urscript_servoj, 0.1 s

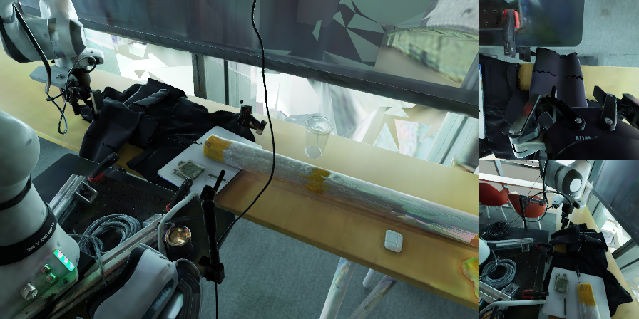R joints 7 24 27 -129 -16 145 43, 414 297 121, -10 -4 -99, -6 100 -3, 76. Camera -152 -544 745, 66 34 -67, 47 -89 0
servoj([0.1214, 0.4270, 0.4689, -2.2581, -0.2863, 2.5337, 0.7539])
rq_move(36)

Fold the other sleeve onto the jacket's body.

servoj([0.2545, 0.3633, 0.3802, -2.4066, -0.4802, 2.7581, 0.9717])
rq_move(56)
